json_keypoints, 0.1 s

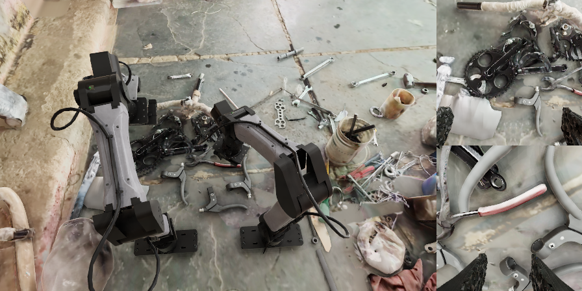R 244 -42 107, 7 8 -99, -56 -82 -11, 41. L 279 221 313, 47 2 -88, 2 -100 -1, 94. Camera -179 18 880, 53 -4 -85, -6 -100 1
{"right": {"points": [235.6, -52.3, 226.0, 260.9, -16.9, 110.0, 226.6, -67.5, 103.4]}, "left": {"points": [223.3, 218.5, 419.2, 280.5, 163.8, 312.6, 278.2, 277.7, 313.8]}}

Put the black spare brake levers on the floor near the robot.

{"right": {"points": [264.9, -79.5, 238.1, 287.1, -40.2, 122.6, 236.3, -76.6, 117.5]}, "left": {"points": [223.1, 218.4, 419.4, 280.4, 163.6, 312.8, 278.1, 277.6, 313.9]}}
